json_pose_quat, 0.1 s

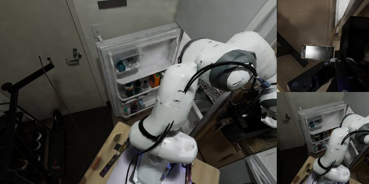R 402 -347 207, 17 31 -94, 70 -71 -11, 0. Camera -197 1 950, 54 26 -80, 44 -90 0
{"arm": {"position": [0.402, -0.347, 0.207], "rotation": [0.114, -0.914, -0.365, -0.137], "gripper": 0.000}}

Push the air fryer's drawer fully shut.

{"arm": {"position": [0.349, -0.278, 0.211], "rotation": [0.186, -0.891, -0.385, -0.152]}}
